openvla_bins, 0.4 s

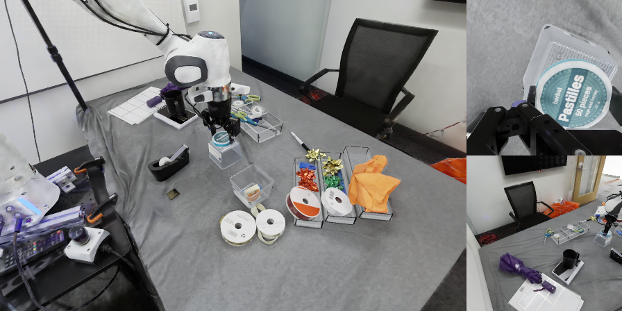R -37 -60 849, 7 74 67, 83 33 -44, 74. Camera 620, -6 -74 -67

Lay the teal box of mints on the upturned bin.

128 128 128 128 128 128 100
